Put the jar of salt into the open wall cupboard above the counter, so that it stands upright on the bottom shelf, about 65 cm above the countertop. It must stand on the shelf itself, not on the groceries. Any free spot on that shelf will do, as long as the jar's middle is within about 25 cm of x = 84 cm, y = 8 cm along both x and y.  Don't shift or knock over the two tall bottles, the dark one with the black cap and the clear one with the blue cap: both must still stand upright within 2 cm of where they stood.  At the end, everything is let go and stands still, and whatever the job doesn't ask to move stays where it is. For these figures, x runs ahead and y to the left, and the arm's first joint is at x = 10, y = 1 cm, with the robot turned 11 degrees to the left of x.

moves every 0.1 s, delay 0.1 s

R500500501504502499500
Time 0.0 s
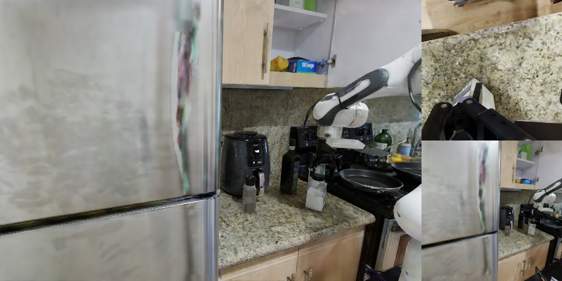C512 R617583454492599492401491488087e638477345

R500501503507505497500
R500501504513508495500
R501501503518511493500
R502499501521513492500
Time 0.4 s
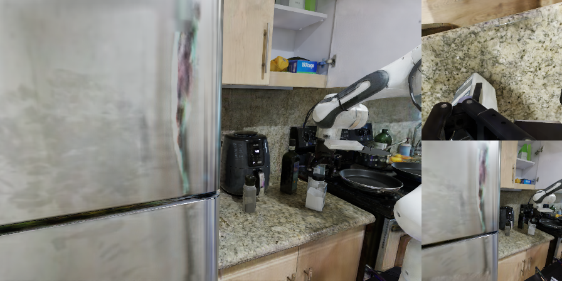C512 R617583456494600499401494491087e637477344

R504498499522514492500
R505498498523514492500
R506498499523514492500
R507498499523514492500
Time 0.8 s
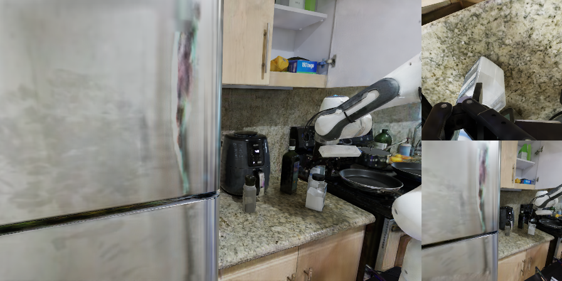C512 R616584459503598519400502503087e636478336

R507499500523514492500
R508499501523515491500
R508499501522515491500
R508498502522515492500
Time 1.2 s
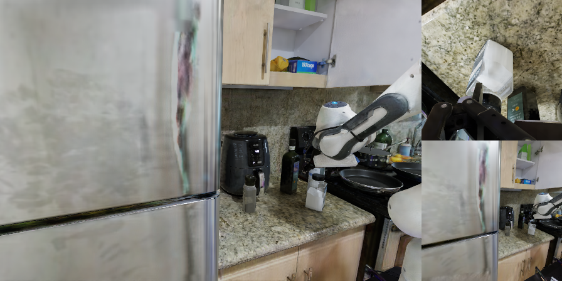C512 R615584460516590541402508519087e628481328

R508497503523514492500
R509497504523514491500
R510497503523514491500
R511496504523515491500
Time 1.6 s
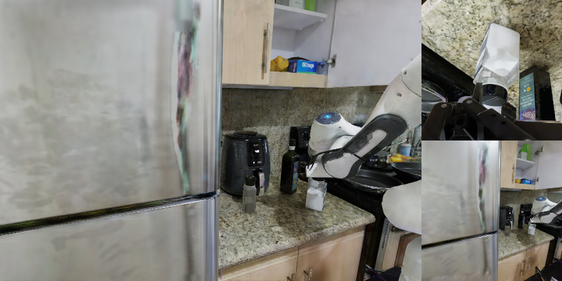C512 R614584462528578556406509534087e613485324

R512495504524515491500
R512494505524515490500
R513493505524514489500e429553478
R513492506525514489500e433558479
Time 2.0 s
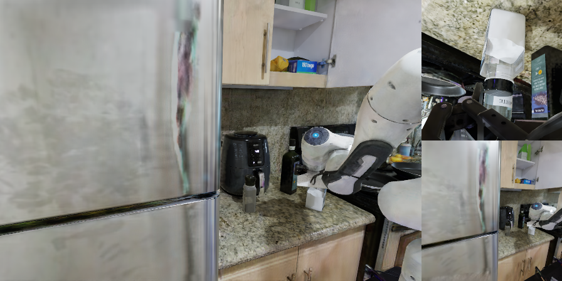C512 R615585463541564565413507549087e595494320

R511491508525514489500
R509490509525513489500
R508488511525513488500
R507486511520510490500
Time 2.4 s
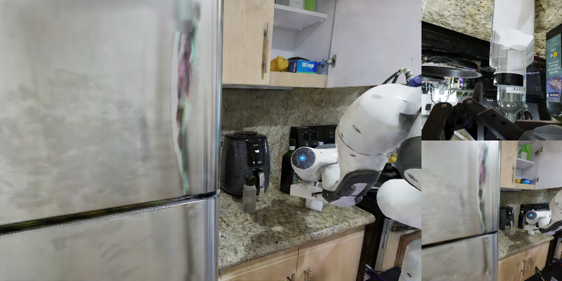C512 R616586463553549569419503559087e582506316

R505486509514507493500
R503487508509504496500
R502491506505503498500
R501494505503502499500
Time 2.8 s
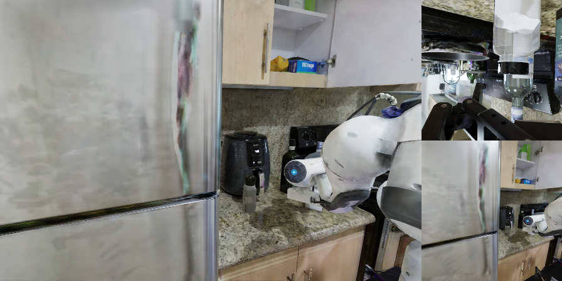C512 R617584465559537572423501564087e574516314

R501496505503502499500
R500497504502502499500
R500497503
R500498502
